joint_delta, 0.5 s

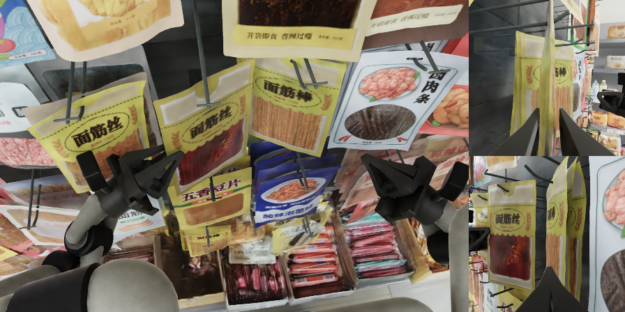R joints -27 87 -84 -115 29 -79 4, 283 -178 1123, 63 69 35, 74 -68 0, 0. L joints -35 78 -81 -113 73 -66 -50, 338 122 1146, 33 -86 39, -94 -34 5, 17. Camera 19 85 1689, 48 -9 -87, -18 -98 0

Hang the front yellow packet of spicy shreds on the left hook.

R496501499498512501486500 L516551474490497432525502
